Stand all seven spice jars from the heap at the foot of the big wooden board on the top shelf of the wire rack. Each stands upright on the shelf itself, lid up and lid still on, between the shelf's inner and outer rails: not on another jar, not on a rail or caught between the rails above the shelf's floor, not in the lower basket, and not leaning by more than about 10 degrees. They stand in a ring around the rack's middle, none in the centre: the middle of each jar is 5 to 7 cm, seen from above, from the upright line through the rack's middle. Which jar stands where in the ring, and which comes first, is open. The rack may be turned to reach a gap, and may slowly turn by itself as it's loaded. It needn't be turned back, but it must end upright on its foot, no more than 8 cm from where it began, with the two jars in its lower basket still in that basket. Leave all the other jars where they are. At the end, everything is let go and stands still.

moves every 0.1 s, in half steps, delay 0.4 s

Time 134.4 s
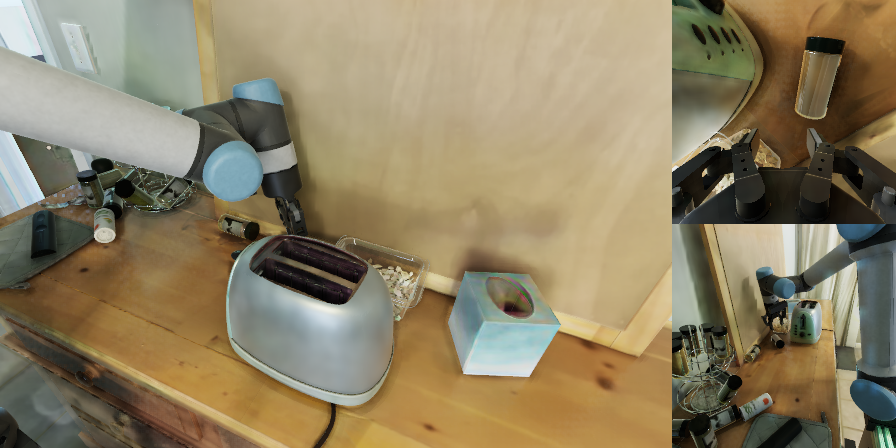C535 R487613389525596485465524591051

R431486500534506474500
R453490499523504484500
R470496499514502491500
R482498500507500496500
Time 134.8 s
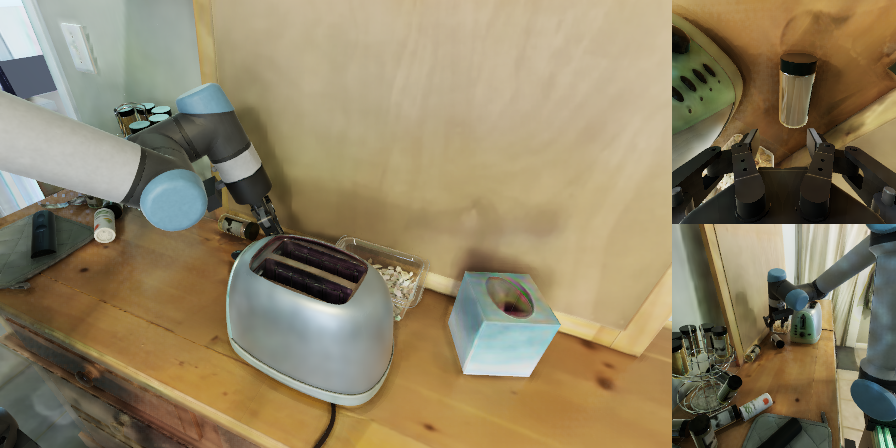C535 R476612391542591504473508596051

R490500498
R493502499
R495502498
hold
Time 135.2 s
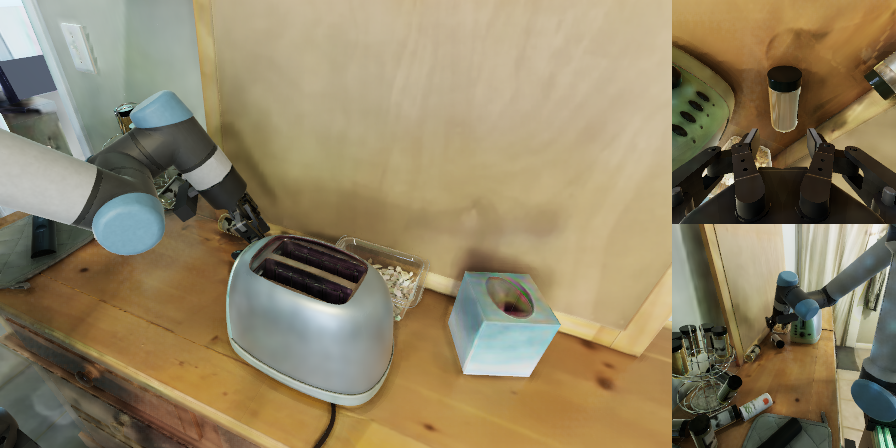C535 R471611391548587512474501597051

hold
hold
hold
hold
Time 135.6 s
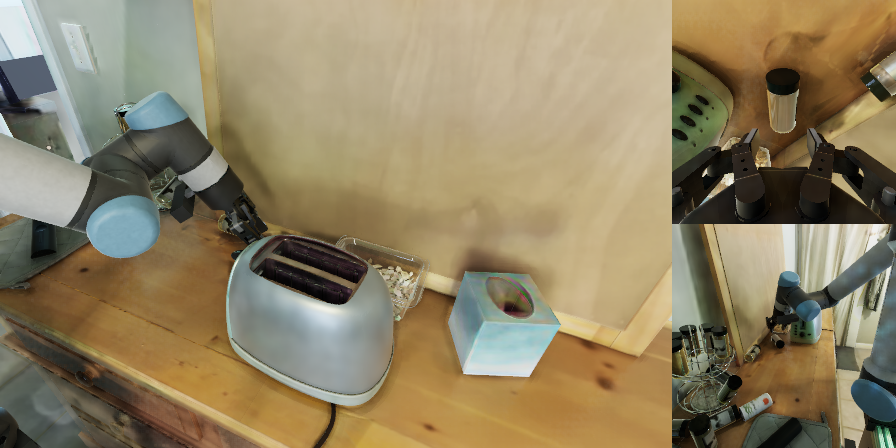C535 R470611391548587513474500597051

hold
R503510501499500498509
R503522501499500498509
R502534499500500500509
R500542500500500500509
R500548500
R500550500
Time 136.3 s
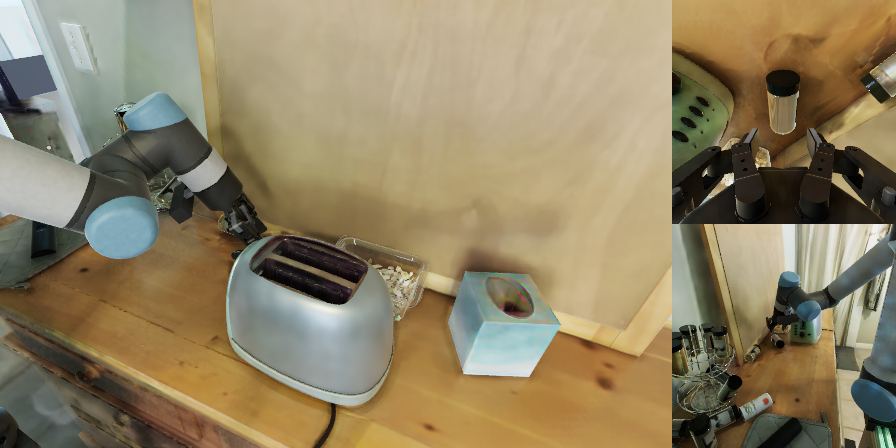C535 R470611390548587513474500597051

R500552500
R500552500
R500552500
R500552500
